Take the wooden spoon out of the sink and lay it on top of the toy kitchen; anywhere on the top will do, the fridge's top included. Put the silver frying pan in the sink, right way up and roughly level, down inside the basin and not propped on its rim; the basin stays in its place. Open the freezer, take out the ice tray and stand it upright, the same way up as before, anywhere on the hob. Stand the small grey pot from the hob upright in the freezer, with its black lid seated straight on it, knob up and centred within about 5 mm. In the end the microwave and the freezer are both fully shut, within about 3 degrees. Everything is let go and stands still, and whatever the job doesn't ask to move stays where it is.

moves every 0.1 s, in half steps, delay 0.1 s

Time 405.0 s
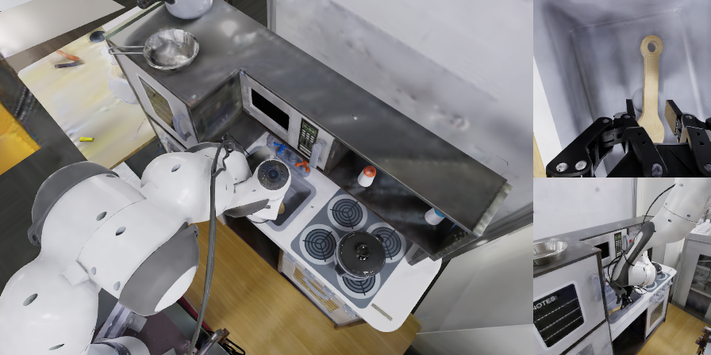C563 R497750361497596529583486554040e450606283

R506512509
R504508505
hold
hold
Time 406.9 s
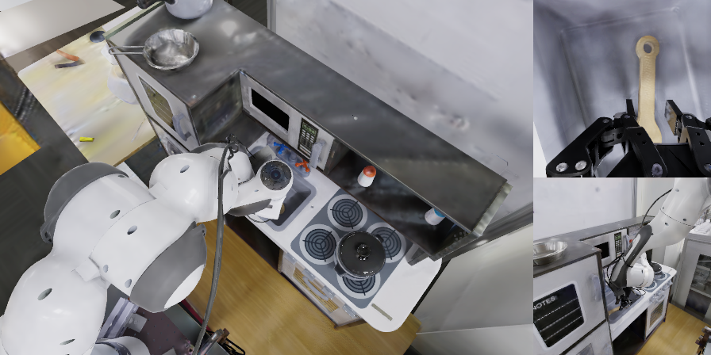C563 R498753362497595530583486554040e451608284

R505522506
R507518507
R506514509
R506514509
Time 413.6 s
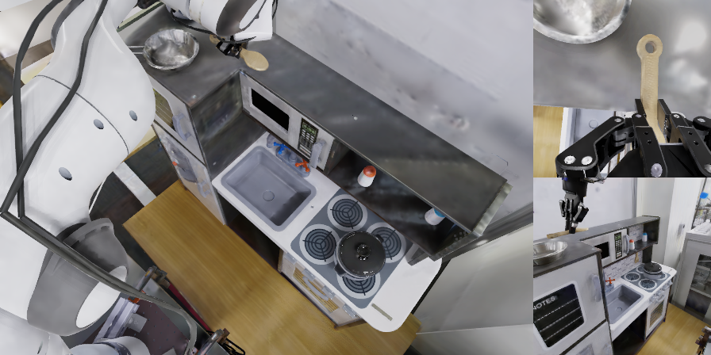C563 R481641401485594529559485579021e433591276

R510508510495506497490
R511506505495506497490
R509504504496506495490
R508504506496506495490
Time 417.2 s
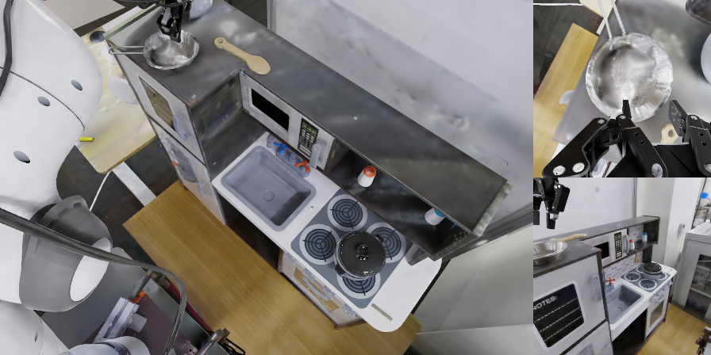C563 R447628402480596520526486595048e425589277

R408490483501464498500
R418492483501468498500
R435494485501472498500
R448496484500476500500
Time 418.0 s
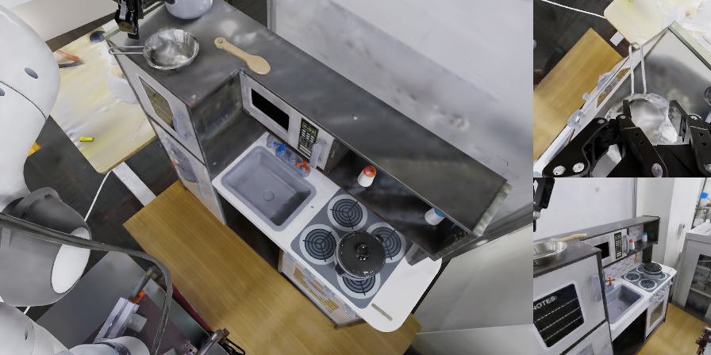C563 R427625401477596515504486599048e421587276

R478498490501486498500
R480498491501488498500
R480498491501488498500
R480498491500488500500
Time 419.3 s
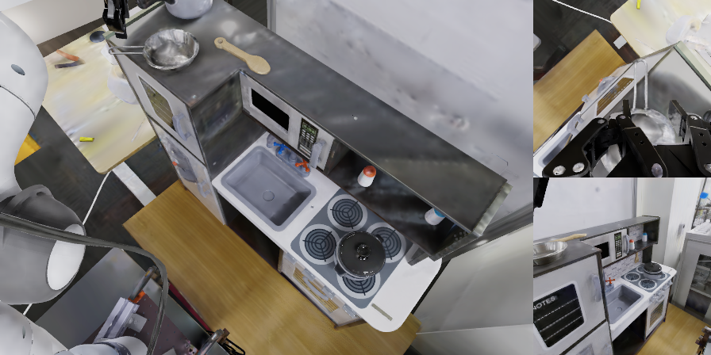C563 R422624400477596514496485599048e419587276

R501504496
R502504497
hold
hold
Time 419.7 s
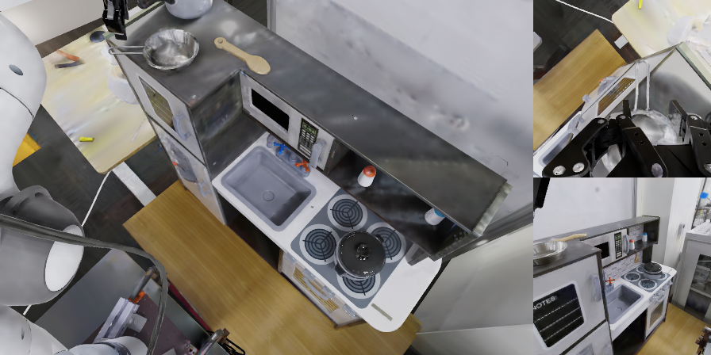C563 R422625399477596513496486599048e419587276

hold
hold
hold
hold
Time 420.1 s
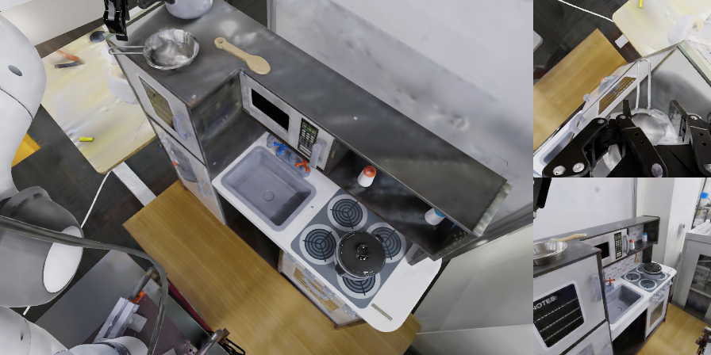C563 R422625399477597513496486599048e419587276

hold
R497518508
R496534509502502501500
R495542511
R494544508
R494536505
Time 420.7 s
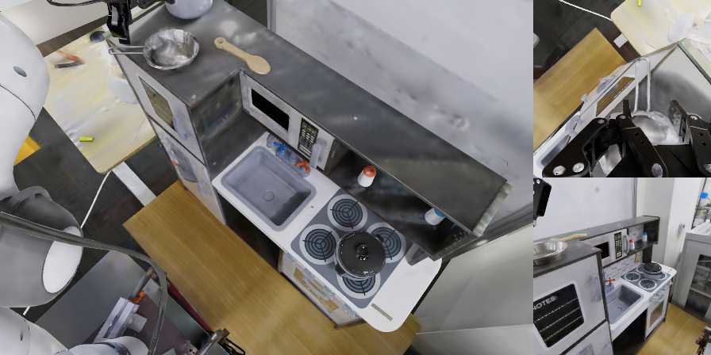C563 R422630401477596513497486599048e419586275

R494526505501502503500
R493520503
R493516503
R493514503
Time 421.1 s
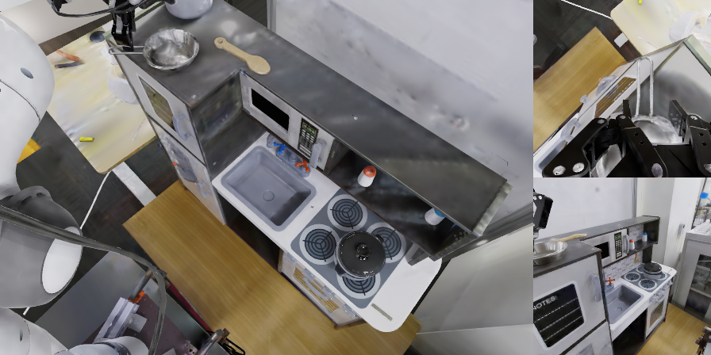C563 R422635401478597513497486599048e419586275

R492514504
R492512504
R492506504
R492502502
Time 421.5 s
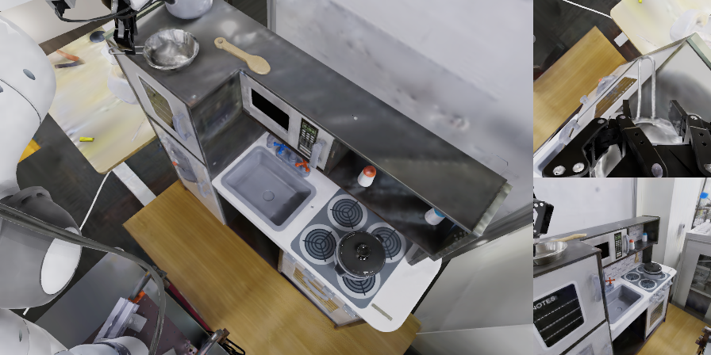C563 R422637402478597513497486599048e419586275

R492498502
R492496502
R493496503
R493496503
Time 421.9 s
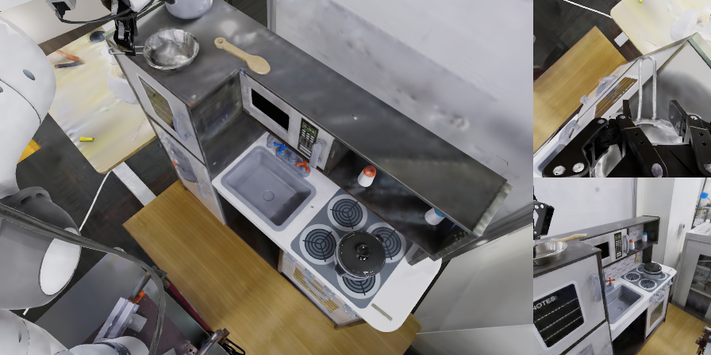C563 R422637402478597513497486599048e419586275

R493498503
R493498503
R496498502
hold
hold
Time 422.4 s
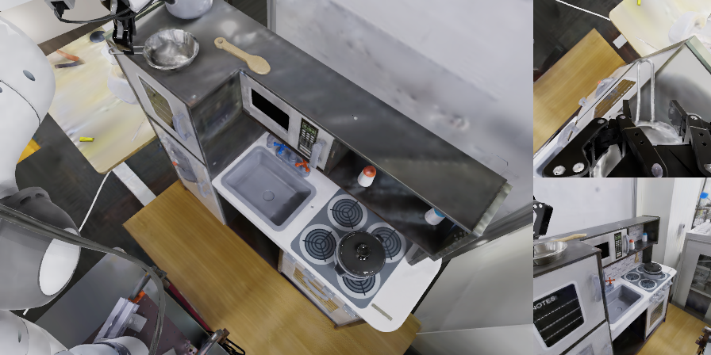C563 R421637402476596514498485599048e419586275

hold
R497510501
R496520502
R495526504
R493526503
R493524503
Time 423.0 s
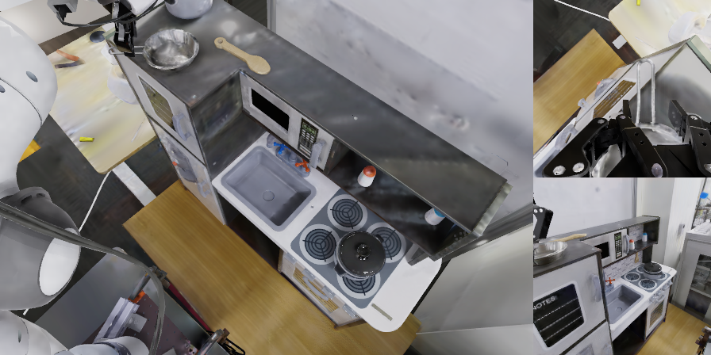C563 R421640402476596514498485599048e419586275

R492522502
R492520502
R492518502
R492512502
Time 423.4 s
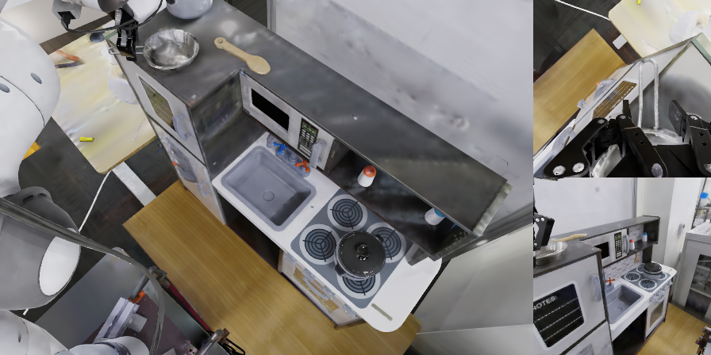C563 R421643403476596514498485599048e419586275

R493506500
R493502500
R493500500
R493498500
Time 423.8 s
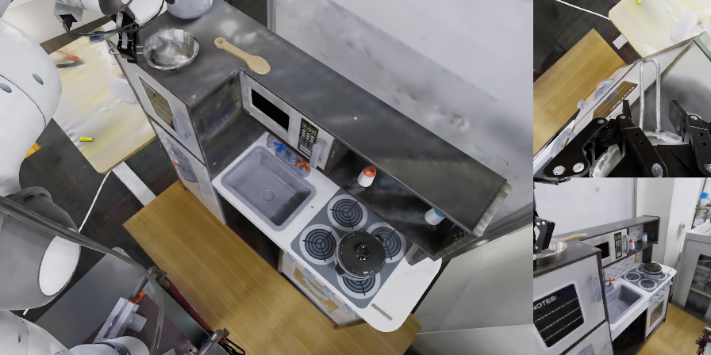C563 R420644403476596514498485599048e418586275

R493500500
R494500501
R494500501
hold
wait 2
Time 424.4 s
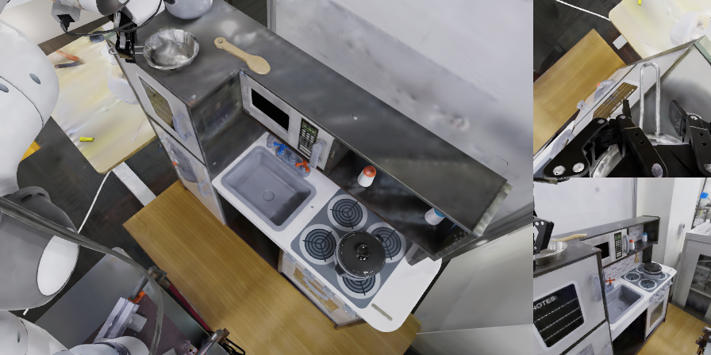C563 R419644403476596514497485599048e418586275

hold
R502504501
R502508501
R502508501
R502506501
R503504499500502500460
R503502499500502500460
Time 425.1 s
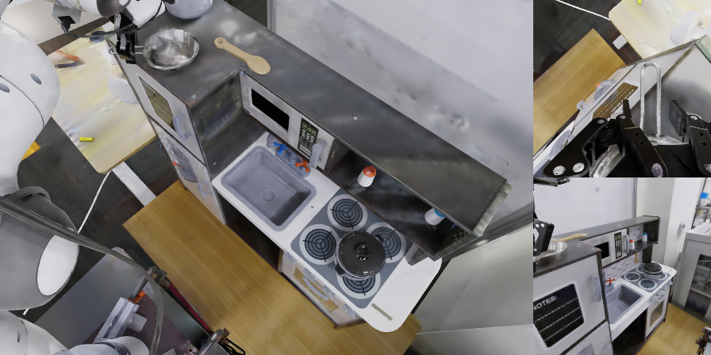C563 R419644403476596514497485599047e418586275

R503502499500502500460
R501500498500502500468
R501500498500502500477
R501500498500502500477
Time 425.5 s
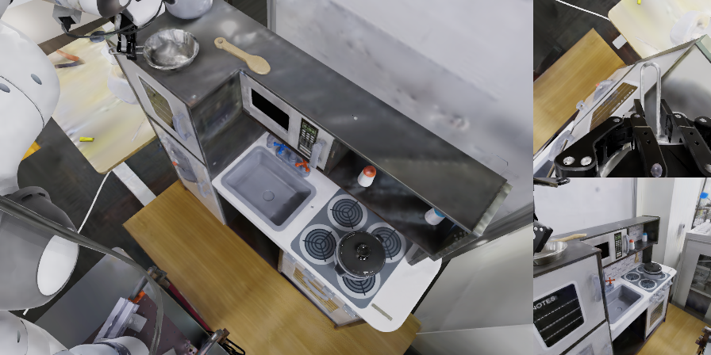C563 R419645403476596514498485599023e418586275

R501500498500502500477
hold
hold
hold
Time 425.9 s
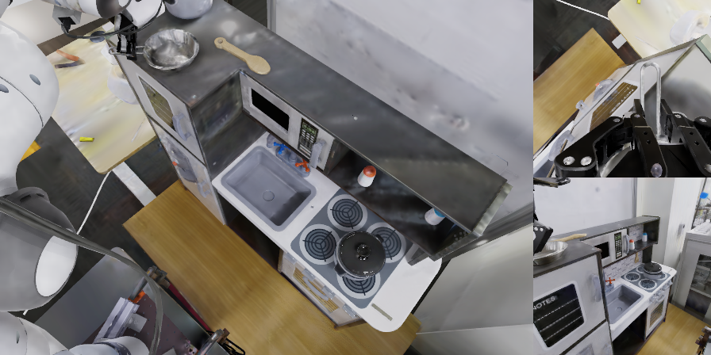C563 R420645403477596514498485599023e418586274

hold
R507476490
R512454482
R530448460
R545448441499502502490
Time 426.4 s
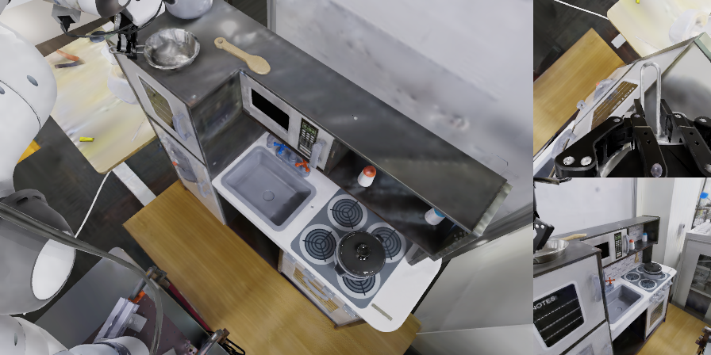C563 R421642401477596515500485599023e417585272

R556458429499504502490
R561472421499502502490
R560484415499502502490
R559490414499502502490
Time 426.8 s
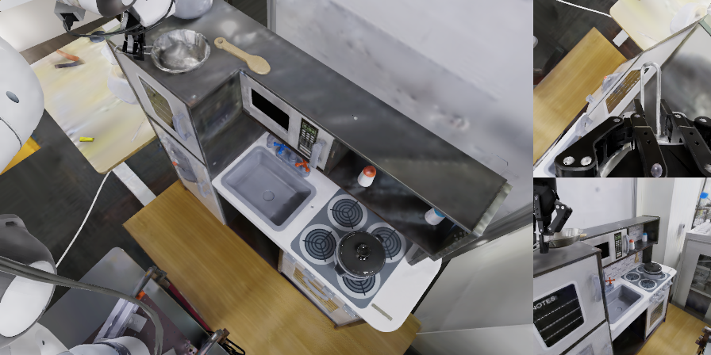C563 R430636392476596516505484599023e416582265

R542492432
R540492430500500500490
R541490429502500501490
R548488422501502503490
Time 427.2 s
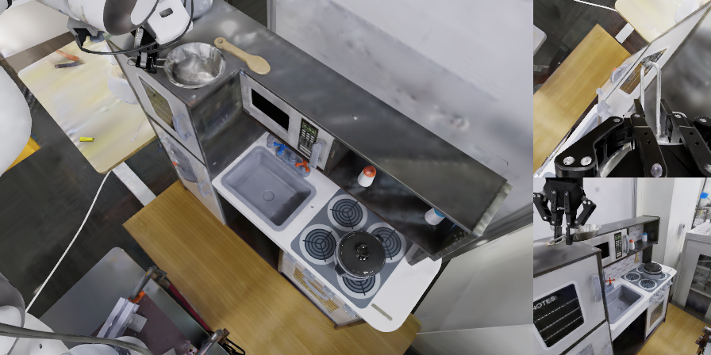C563 R438635382476596517509484598023e413579258

R542488434
R543492433500500500490
R545496434502500501490
R550500427502502501490
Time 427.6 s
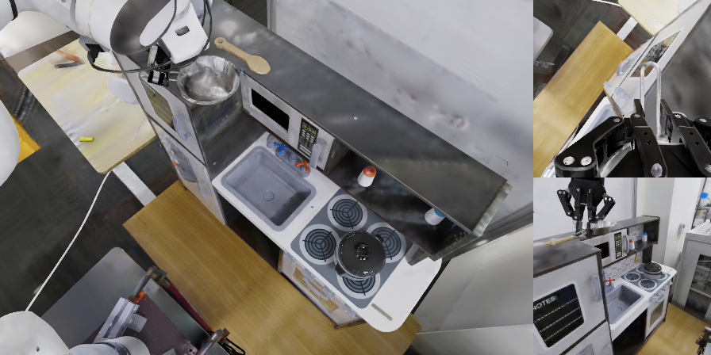C563 R446635373476595519513484598023e410578252

R541500440
R542510442501502503490
R544520443501502503490
R549530439502504504490
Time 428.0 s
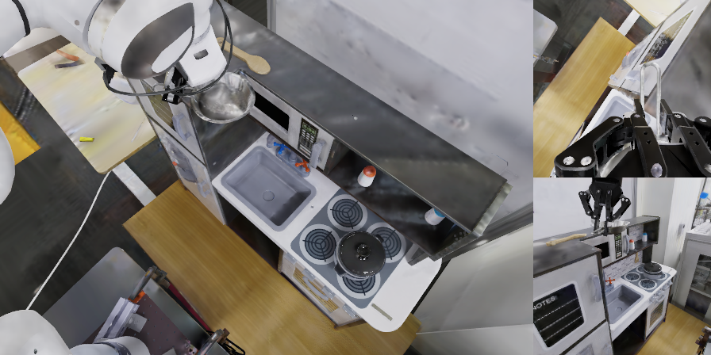C563 R454636363476595520517484597023e408577248

R542524453
R540536462504502501490
R539546468506504499490
R542560470506504499490
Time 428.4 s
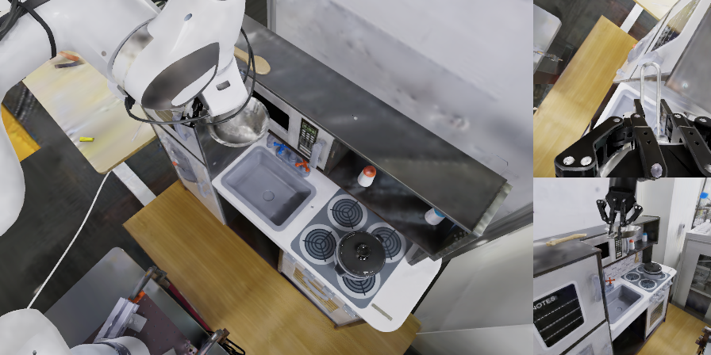C563 R461642356475594522522484596023e407577245

R533550476
R530556481504502501490
R527560489504502501490
R529572493506504499490
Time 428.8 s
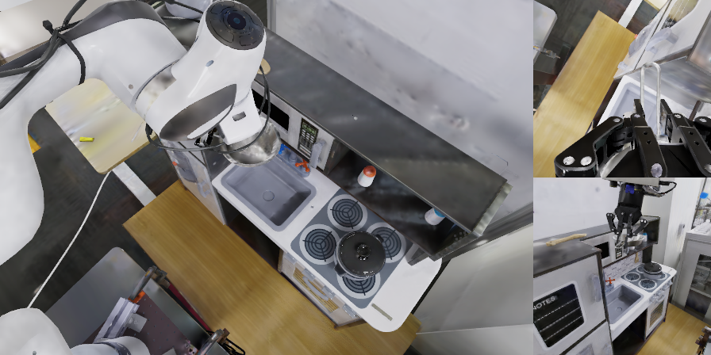C563 R467652352475594524527483595023e407577244

R524558497
R523564501504500501490
R523568509504500501490
R525580512504502501490
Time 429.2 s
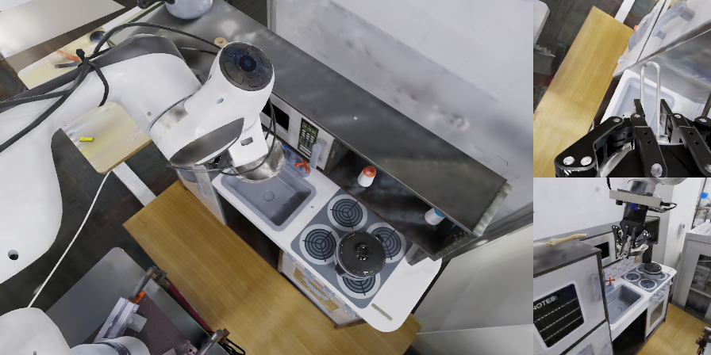C563 R470663350476593527532481593023e408577245

R521568515
R521574519504498501490
R520576523504498501490
R524584526504500501490
